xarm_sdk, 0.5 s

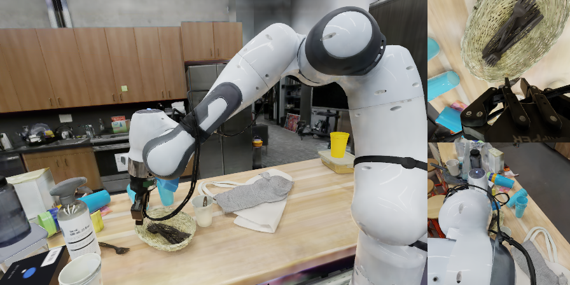R 547 -333 105, 23 -12 -97, 21 98 -7, 29. Camera 444 220 470, -26 -93 -27, -95 29 -8
arm.set_servo_cartesian([546.6, -333.0, 104.7, -176.0, 14.5, 169.1])
arm.set_gripper_position(276)

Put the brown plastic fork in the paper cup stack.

arm.set_servo_cartesian([646.2, -368.4, 59.9, -187.3, 13.0, 157.5])
arm.set_gripper_position(271)
